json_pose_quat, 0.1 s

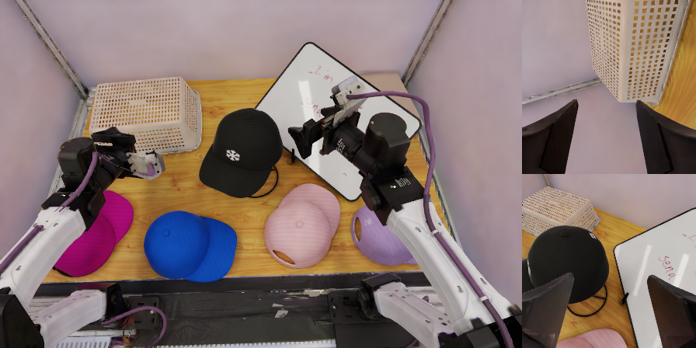R 344 -158 308, 81 57 -10, 57 -82 -1, 85. L 380 305 195, 89 -16 -44, -44 -2 -90, 64. Camera -84 -48 847, 49 0 -87, -3 -100 -1
{"right": {"position": [0.344, -0.158, 0.308], "rotation": [0.205, -0.709, -0.220, -0.638], "gripper": 0.085}, "left": {"position": [0.380, 0.305, 0.195], "rotation": [0.320, -0.574, 0.624, -0.424], "gripper": 0.064}}

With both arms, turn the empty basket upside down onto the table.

{"right": {"rotation": [0.205, -0.709, -0.221, -0.638]}, "left": {"position": [0.379, 0.305, 0.192], "rotation": [0.317, -0.575, 0.625, -0.421], "gripper": 0.065}}
